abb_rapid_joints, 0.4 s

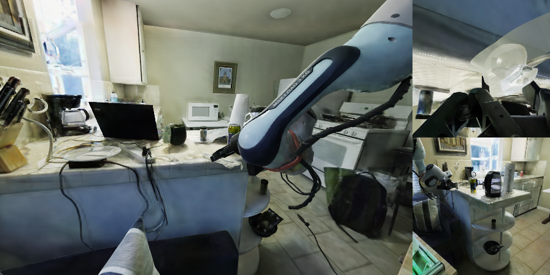R joints 37 17 3 -133 52 208 -33, 594 287 51, 76 17 -62, -23 97 -1, 45. Camera 134 617 293, 82 -49 -28, -50 -86 4
MoveAbsJ [36.8,17.2,2.8,-133.1,51.8,208.1,-33.5], vmax, fine, tool0;
g_MoveTo 44.7;

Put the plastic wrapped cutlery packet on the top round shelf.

MoveAbsJ [36.4,12.3,7.1,-146.0,50.1,215.3,-24.5], vmax, fine, tool0;
g_MoveTo 4.7;
